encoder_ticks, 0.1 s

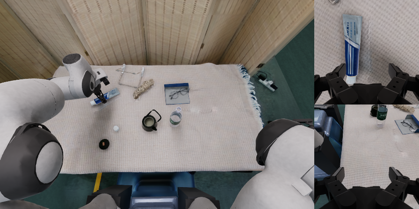R joints 2 36 -71 -106 46 69 146, 336 -566 240, 4 72 -69, 100 -6 0, 85. L joints 0 21 7 -120 -3 140 16, 582 330 104, 0 1 -100, -78 -62 -1, 80. Camera 196 -23 861, 41 2 -91, 3 -100 -1
2072,2452,1240,842,2570,2832,3713,85,2051,2283,2131,688,2010,3646,2234,80

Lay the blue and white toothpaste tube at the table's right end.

2072,2452,1240,842,2570,2832,3713,85,2073,2313,2122,748,2005,3610,2301,81
